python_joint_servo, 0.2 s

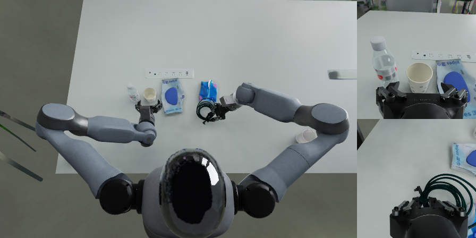R joints -141 -40 78 96 41 0 -45, 390 -136 62, -15 48 -87, 95 30 0, 22. L joints 149 42 -76 -125 -105 -26 -67, 482 187 101, 77 6 -63, 7 -100 -1, 94. Camera 28 31 1227, 30 0 -96, 1 -100 1
right.servo_j([-2.462, -0.700, 1.357, 1.675, 0.717, 0.006, -0.790])
right.gripper.move(0.022)
left.servo_j([2.607, 0.737, -1.331, -2.174, -1.839, -0.459, -1.168])
left.gripper.move(0.094)

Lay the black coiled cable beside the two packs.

right.servo_j([-2.481, -0.751, 1.369, 1.672, 0.729, -0.012, -0.767])
right.gripper.move(0.000)
